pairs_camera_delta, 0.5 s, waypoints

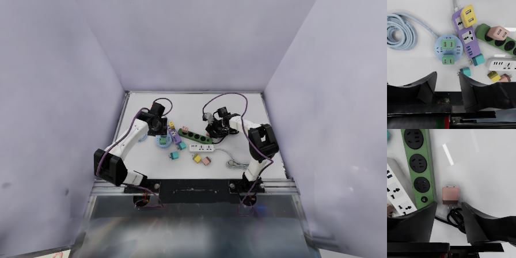R 129 22 1035, -52 24 82, 41 -77 49, 59. L -203 30 906, -2 14 99, 100 -1 3, 55. Camera 944, 0 -52 -86

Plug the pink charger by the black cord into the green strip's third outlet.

R: position x=-5 y=+6 z=+21 rotation rx=+1.3 ry=-0.4 rz=+0.3 grip=-1 | L: position x=+0 y=+0 z=-3 rotation rx=-0.3 ry=+0.0 rz=+0.0 grip=-1
